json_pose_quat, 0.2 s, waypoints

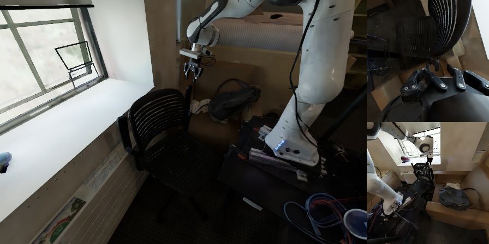R 618 -117 205, 6 25 -97, 99 -12 3, 62. Camera 117 689 620, 43 -63 -64, -82 -58 2
{"arm": {"position": [0.618, -0.117, 0.205], "rotation": [0.073, -0.742, -0.658, -0.105], "gripper": 0.062}}

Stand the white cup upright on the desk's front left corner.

{"arm": {"position": [0.616, -0.059, 0.199], "rotation": [0.085, -0.684, -0.717, -0.108]}}
